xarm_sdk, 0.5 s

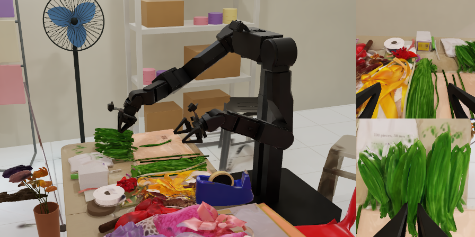R 623 -92 104, 47 -1 -88, 0 -100 1, 13. L 446 225 176, 93 -1 -36, -1 -100 -1, 99. Camera 985 1688 821, -32 -88 -34, -94 34 0
right.set_servo_cartesian([623.1, -91.8, 104.5, 179.5, -28.1, 0.3])
right.set_gripper_position(114)
left.set_servo_cartesian([445.6, 224.8, 175.9, -178.2, -68.9, -2.5])
left.set_gripper_position(842)

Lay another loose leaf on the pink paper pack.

right.set_servo_cartesian([625.7, -92.0, 140.0, 179.6, -27.9, 0.3])
right.set_gripper_position(0)
left.set_servo_cartesian([445.3, 226.9, 174.4, -178.2, -69.0, -2.5])
